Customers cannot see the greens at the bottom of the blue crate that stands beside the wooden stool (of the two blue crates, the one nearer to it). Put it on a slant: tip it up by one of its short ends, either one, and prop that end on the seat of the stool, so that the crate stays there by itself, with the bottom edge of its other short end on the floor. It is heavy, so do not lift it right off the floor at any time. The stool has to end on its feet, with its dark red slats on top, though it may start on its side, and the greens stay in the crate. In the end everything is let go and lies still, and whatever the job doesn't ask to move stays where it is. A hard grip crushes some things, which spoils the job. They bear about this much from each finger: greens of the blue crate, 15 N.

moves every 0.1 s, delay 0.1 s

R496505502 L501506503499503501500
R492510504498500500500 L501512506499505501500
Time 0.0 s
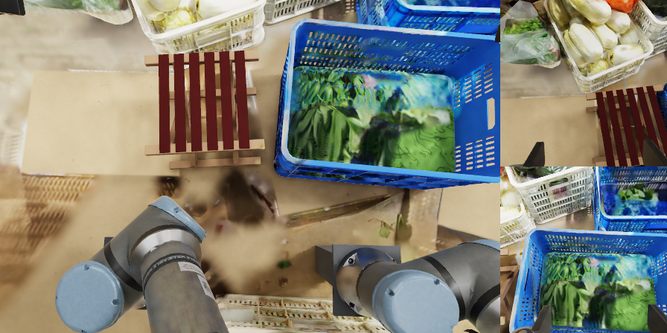C581 R589588306503589546600499497087 L423584311502587548600501495087

R481526509496501500500 L502529516496513504500
R471539514493501500500 L503545524494520505500
R457558521490501501492 L505567535492529508492
R446572526488501501492 L507584544490537510492
R437583529486502501487 L509596550488542511488
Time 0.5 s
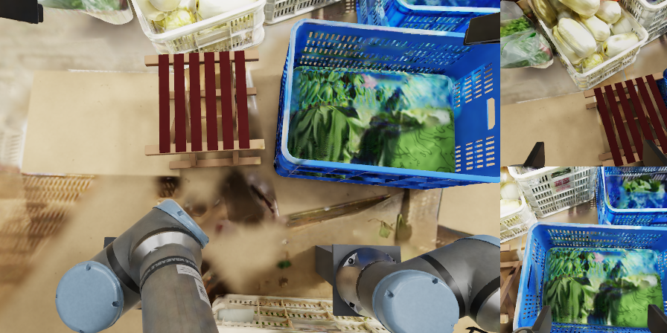C581 R583597309502591541600499496087 L424594317505590544598504480087

R432590531485502501487 L510604554487546512488
R429594531484502501486 L510608555486547513488
R429595532484502501491 L511610556486548513491
R428596532483502501489 L510611556486549513489
R428596532483502501492 L510611556486549513491
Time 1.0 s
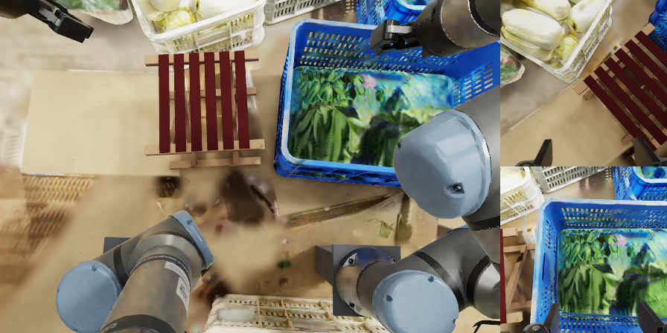C581 R563623319502596527600500494073 L426624333510596528577510437074

R428597532483502501489 L510611557486549513489
R428597532484502501491 L510611557486549513491
R429596532484502501488 L509611556487549513490
R430597531484502501491 L509611555487549513491
R445594525488502501492 L507604543490538510493
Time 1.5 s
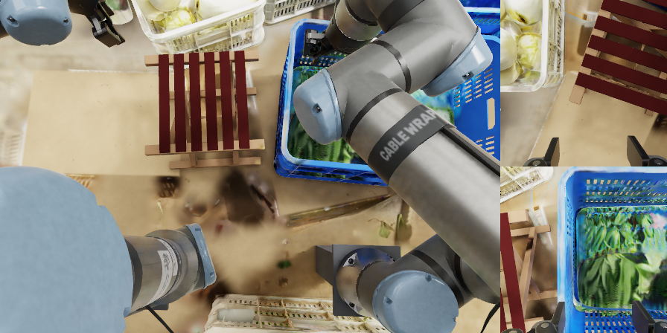C581 R541652329501600509600500492063 L429657350506599509534506406063

R459590518491501501495 L505598532492527507495
R475574511495501501500 L504578519495516504500
R486558506 L502561511497508502500
R493539502 L501539505499504501500
R497524500 L501524503
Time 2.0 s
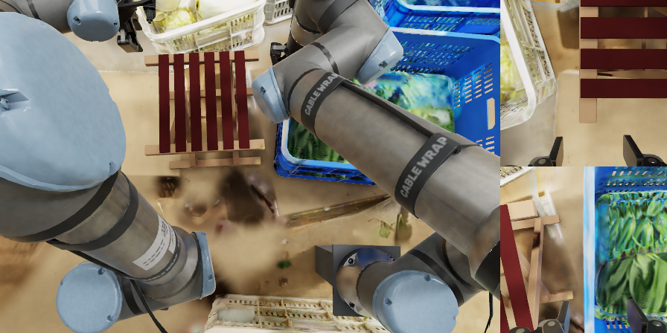C581 R529676335500600500600500491057 L430684359500600500507500400057

R498513500 L501513500
R499506500 L501507500
R499503500 L501504500
L500502500
L500502500
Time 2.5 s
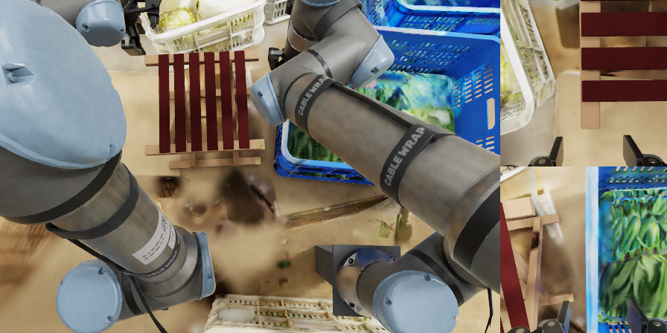C581 R529681335500600500600500491057 L430688360500600500506500400057

hold
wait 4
R501504500 L500504500
R500508500 L500508500
R500522500 L500522500
R500535500 L499534500
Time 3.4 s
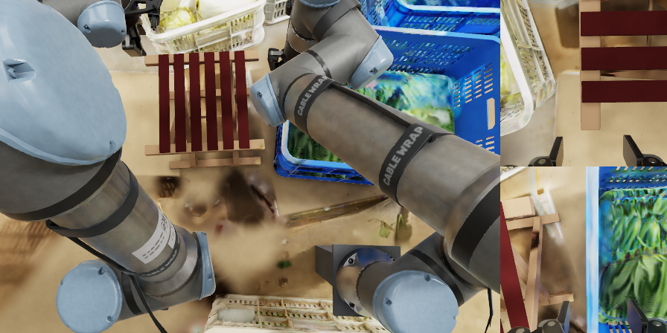C581 R529682335500600500600500491057 L430689360500600500506500400057

R500545500 L499544500
R500551500 L499550499
R500553500500499500494 L499552499500500500494
R501553500500499500494 L499552499500499500494
R501548500500499500492 L499547500500499500492
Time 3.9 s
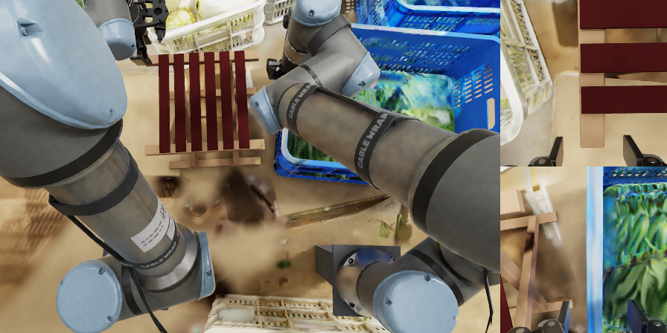C581 R529694335500600500600500491057 L430702360500600500506500400057

R501544499 L499543500
R501534499500500500494 L499533500500500500495
R501526500 L499525500
R500517500500500500483 L499516500500500500488
R500511500500500500485 L499509500500500500490
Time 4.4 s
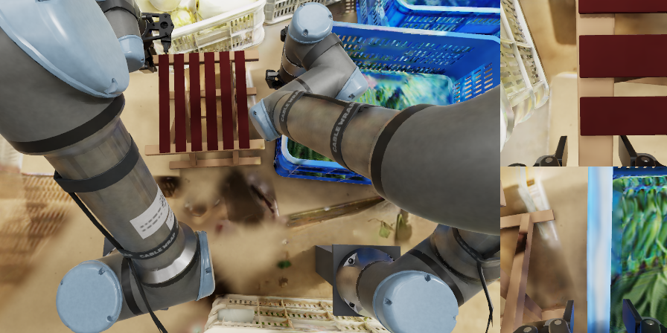C581 R529706335500600500600500492048 L430714360500600500506500400049

R500506500500500500474 L499505500500500500481
R501503500500500500475 L499502500500500500482
R501502500500500500474 L499501500500500500479
R501501500500500500483 L499500500500500500484
R501501500500500500480 L500499500500500500475
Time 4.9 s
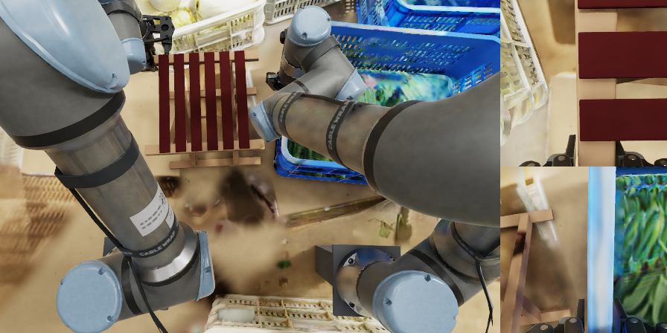C581 R529708335500600500600500492025 L430716360500600500506500400032

R501500500500500500486 L500498500500500500479
R501500500500500500480 L500497500500500500472
R500499500500500500484 L500497500500500500472
R500499500500500500486 L500496500500500500472
R500499500500500500486 L500494500
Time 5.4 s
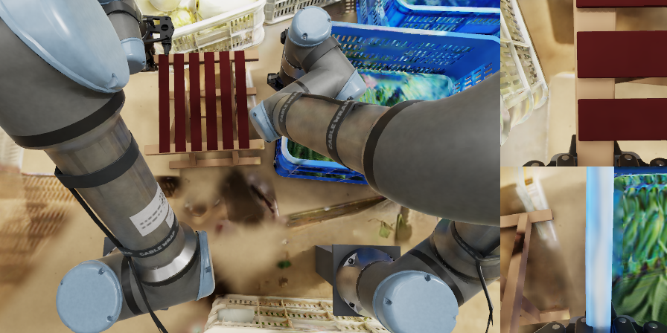C581 R529708335500600500600500491014 L430716359500600500506500400029

R500499500500500500486 L500495500
L500495501
L500496501
L500497501
L500497501
L500497501
L500497501
L500498501
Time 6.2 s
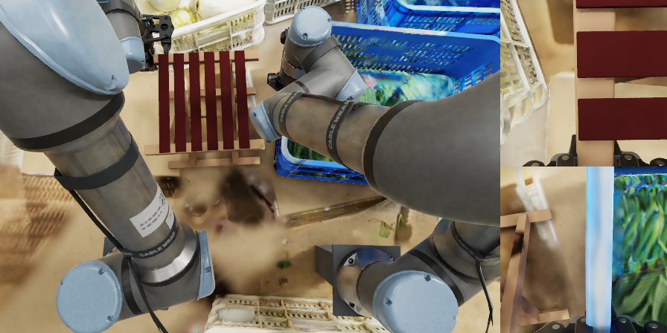C581 R529708335500600500600500492014 L430715359500600500506500400029

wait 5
R501499500
R501498500
R502497500
R504494500500500501490
R505490500
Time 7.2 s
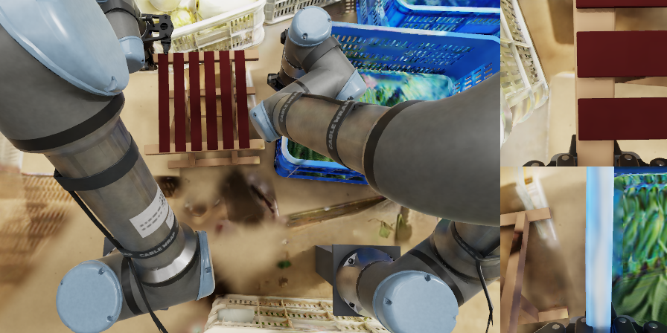C581 R529708335500600500600500492014 L430714359500600500506500400029

R507486500500500503490
R509482500501500504490
R511478501501500504490
R512475501501500505490
R514471500501501505490
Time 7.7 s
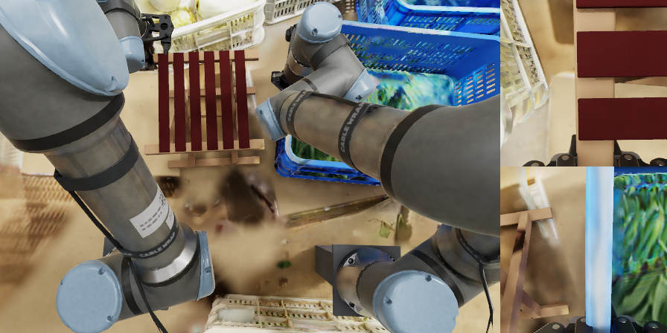C581 R531704334497600500600503492014 L430714360500600500506500400029

R516468500501501506490
R518465500501501507490
R519463500501500507490
R521463500501500507490
R522462500501500507490
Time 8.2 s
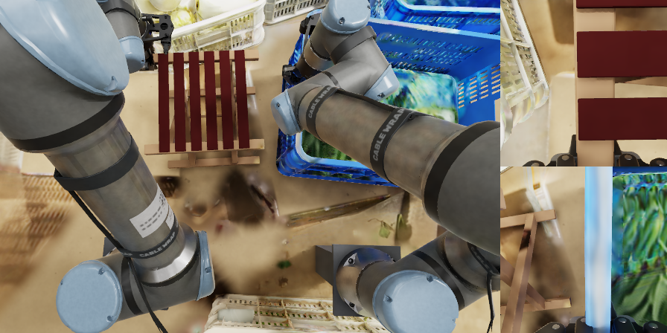C581 R536695334491600500599509491014 L430714360500600500506500400029

R523462500501500507490
R523462500501500508490
R524462500501500508490
R524463500502500508490
R525463500502500508490
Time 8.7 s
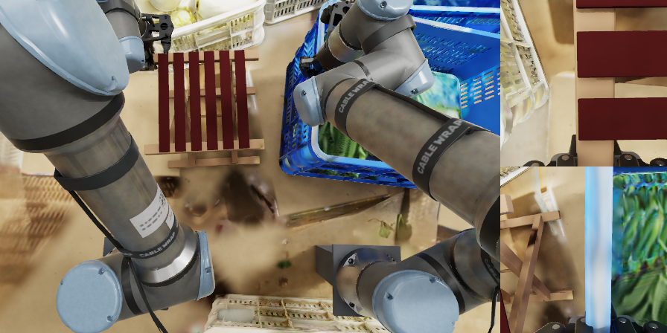C581 R543684333483599500598517491014 L430714360500600500506500400029

R526463500502500508490
R526464500502500507490
R527464500501500507490
R527465500501500507490
R528465500501500507490
